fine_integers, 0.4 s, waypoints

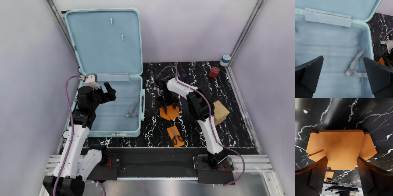R 328 -80 21, -4 -3 -100, 56 -83 0, 61. L 293 277 266, 94 -8 -34, 1 -97 25, 87. Camera -197 10 958, 55 5 -83, 4 -100 -4
32838,-8007,2076,29876,9135,-659,6138,29343,27719,26560,24109,2228,16694,8720

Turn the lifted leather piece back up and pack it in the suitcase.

32783,-7850,5470,29883,9122,-639,2070,29297,25638,26381,23571,2361,15343,8720
